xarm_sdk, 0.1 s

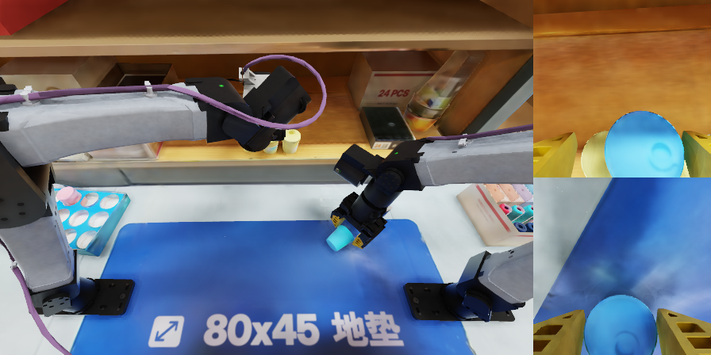R 149 -197 27, -12 18 -98, -79 -61 -1, 47. L 342 28 220, 85 3 -52, 2 -100 -2, 72. Camera -82 -3 555, 60 2 -80, 1 -100 -1
right.set_servo_cartesian([148.9, -197.2, 27.3, -179.4, 12.5, -52.1])
right.set_gripper_position(430)
left.set_servo_cartesian([341.8, 27.7, 219.8, -177.5, -58.6, -0.8])
left.set_gripper_position(657)

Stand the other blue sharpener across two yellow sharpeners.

right.set_servo_cartesian([147.3, -199.4, 38.7, -179.4, 12.4, -52.0])
right.set_gripper_position(29)
left.set_servo_cartesian([334.6, 22.4, 228.3, -181.2, -59.8, 2.4])
left.set_gripper_position(659)
